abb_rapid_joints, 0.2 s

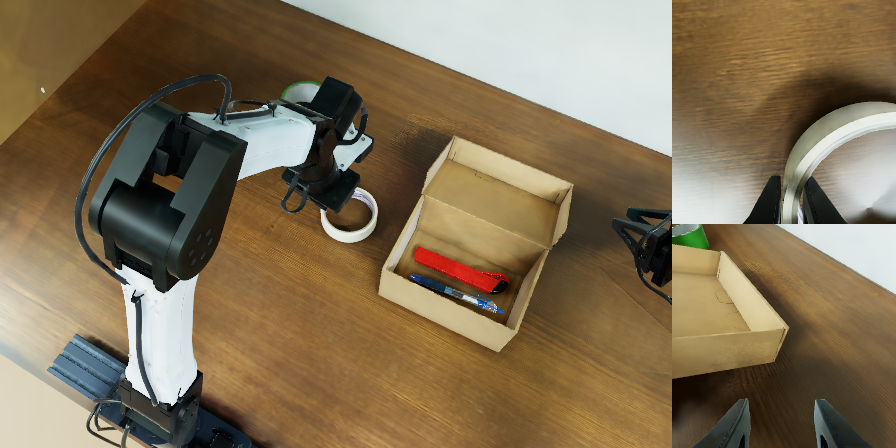R joints -7 133 93 -14 -62 -42, 535 -162 101, 38 85 -37, 88 -45 -14, 33. L joints 0 112 70 -33 1 6, 402 248 24, 24 -3 -97, -10 -100 1, 12. Camera 1 10 811, 41 23 -88, 49 -87 0
T_ROB_R: MoveAbsJ [-6.7,132.6,93.4,-13.7,-62.4,-41.6], vmax, fine, tool0;
T_ROB_R: g_MoveTo 32.9;
T_ROB_L: MoveAbsJ [0.2,112.3,70.1,-33.4,1.0,6.1], vmax, fine, tool0;
T_ROB_L: g_MoveTo 11.5;

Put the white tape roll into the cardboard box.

T_ROB_R: g_MoveTo 33.5;
T_ROB_L: g_MoveTo 0.0;
